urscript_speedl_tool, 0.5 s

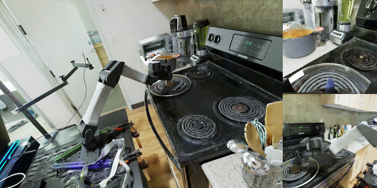R 77 475 908, 55 24 80, 83 -1 -56, 51. Camera 544, -14 53 84, 97 25 0

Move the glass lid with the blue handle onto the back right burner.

speedl(in_tool([0.000, 0.001, 0.000, -0.01, 0.00, -0.01]), a=5)
rq_move(218)
